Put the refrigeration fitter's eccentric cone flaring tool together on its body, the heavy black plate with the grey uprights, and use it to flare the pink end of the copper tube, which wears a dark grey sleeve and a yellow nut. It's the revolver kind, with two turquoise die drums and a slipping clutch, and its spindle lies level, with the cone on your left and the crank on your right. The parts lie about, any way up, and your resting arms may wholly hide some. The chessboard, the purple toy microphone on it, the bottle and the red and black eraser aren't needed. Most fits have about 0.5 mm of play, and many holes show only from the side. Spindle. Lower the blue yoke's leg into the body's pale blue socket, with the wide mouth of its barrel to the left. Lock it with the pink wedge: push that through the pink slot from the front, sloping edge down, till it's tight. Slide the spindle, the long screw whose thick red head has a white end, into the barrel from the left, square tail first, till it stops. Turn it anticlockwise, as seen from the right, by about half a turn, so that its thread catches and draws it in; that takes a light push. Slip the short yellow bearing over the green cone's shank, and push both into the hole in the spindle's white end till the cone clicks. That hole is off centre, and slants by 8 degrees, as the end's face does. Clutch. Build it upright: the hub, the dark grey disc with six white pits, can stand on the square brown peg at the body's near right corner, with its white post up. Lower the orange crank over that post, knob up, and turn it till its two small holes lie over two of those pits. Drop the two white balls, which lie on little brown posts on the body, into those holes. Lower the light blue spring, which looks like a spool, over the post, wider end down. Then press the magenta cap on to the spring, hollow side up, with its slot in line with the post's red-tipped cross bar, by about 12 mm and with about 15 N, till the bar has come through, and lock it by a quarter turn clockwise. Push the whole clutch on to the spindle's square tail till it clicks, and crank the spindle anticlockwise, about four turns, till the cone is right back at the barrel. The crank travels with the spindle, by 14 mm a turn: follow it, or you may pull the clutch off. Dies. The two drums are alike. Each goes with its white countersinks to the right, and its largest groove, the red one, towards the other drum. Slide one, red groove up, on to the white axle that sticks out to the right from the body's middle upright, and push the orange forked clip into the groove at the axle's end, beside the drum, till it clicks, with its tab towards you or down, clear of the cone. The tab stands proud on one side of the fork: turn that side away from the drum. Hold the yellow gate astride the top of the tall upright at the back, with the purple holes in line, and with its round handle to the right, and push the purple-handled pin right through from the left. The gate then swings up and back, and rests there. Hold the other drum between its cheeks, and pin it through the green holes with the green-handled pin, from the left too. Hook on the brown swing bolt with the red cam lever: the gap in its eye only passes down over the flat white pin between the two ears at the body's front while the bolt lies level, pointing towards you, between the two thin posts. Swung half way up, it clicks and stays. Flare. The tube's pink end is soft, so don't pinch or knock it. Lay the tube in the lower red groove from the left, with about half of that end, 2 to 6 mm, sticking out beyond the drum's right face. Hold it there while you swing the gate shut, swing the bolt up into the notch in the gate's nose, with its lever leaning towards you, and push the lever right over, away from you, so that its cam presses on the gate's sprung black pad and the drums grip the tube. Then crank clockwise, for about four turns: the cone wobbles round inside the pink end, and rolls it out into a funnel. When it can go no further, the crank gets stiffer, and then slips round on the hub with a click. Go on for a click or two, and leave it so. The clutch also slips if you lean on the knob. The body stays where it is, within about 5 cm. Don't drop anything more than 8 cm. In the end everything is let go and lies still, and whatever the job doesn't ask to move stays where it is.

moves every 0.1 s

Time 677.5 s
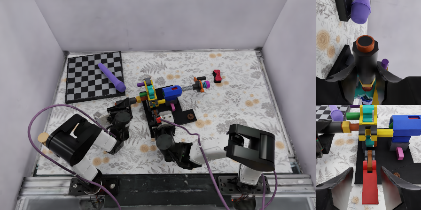C559 R493708355474513596597503526047 L457717384481525595494403524030

R503504500
R502502500
hold
hold
